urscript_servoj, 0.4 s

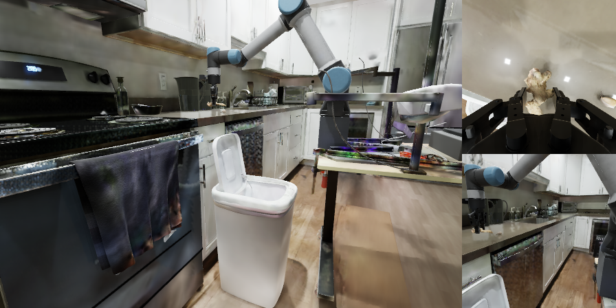R joints -183 -58 90 -122 -90 -21, 662 103 69, 0 0 -100, 31 -95 0, 40. Camera 40 1386 87, 37 -90 -23, -93 -37 -1
servoj([-3.1881, -1.0091, 1.5736, -2.1322, -1.5727, -0.3586])
rq_move(134)

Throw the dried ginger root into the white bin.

servoj([-3.0494, -1.2025, 1.8772, -2.2414, -1.5710, 0.1840])
rq_move(254)
